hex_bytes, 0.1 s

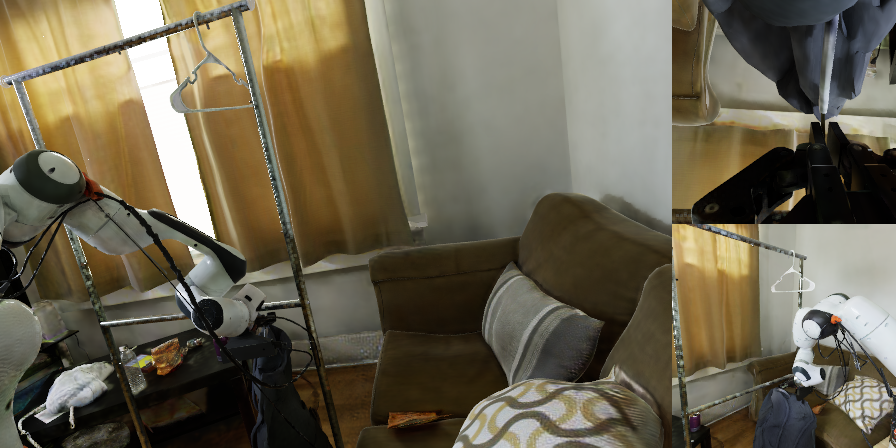R -328 509 1105, 7 52 85, -100 3 6, 7. Camera 858, -5 23 97, 98 21 0

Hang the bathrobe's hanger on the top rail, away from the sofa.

7FE7FC7FE800800800FF7
